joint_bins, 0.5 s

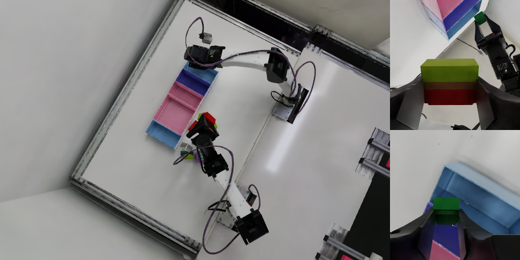R joints 15 124 106 -47 24 80, 508 -210 120, 47 -30 -83, -86 -38 -35, 31. L joints -33 81 52 -9 10 -110, 316 27 199, 55 -56 -61, 72 -6 70, 63. Camera 276 203 1336, 6 -10 -99, -88 -48 0

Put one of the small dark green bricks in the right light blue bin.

127 135 124 139 128 127 56 128 128 128 128 128 128 150
